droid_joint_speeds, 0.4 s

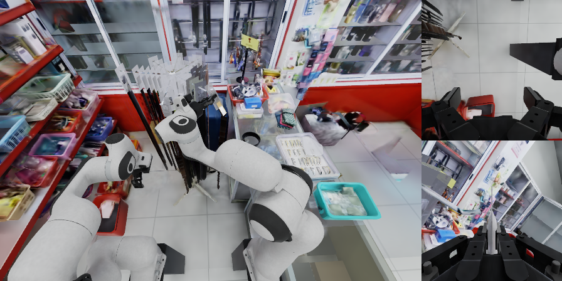R joints 48 2 -3 -102 -91 92 23, 590 -77 625, 73 -69 1, -56 -58 59, 9. L joints 0 -40 1 -153 -1 112 46, 329 305 314, -3 -1 -100, -100 1 3, 85. Camera -82 -41 1125, 62 -2 -78, -5 -100 -1

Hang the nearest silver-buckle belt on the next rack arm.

[0.00, 0.01, 0.00, 0.00, 0.00, 0.00, 0.00, 1.00, 0.00, 0.00, 0.00, 0.00, 0.00, 0.00, 0.00, 0.00]
